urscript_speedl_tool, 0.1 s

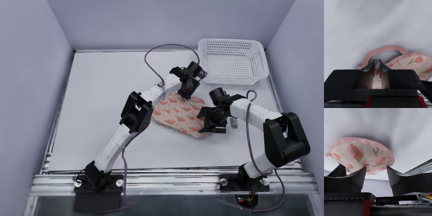R 182 902 424, -21 97 10, 2 10 -99, 68. L 126 921 587, 29 90 32, 76 -1 -65, 13. Camera 954, 0 87 49, 100 0 0

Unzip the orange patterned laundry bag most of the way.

speedl(in_tool([-0.001, -0.001, -0.003, 0.01, -0.03, -0.01]), a=5) # right
rq_move(55) # right
speedl(in_tool([0.010, -0.107, -0.001, 0.06, 0.02, -0.61]), a=5) # left
rq_move(255) # left
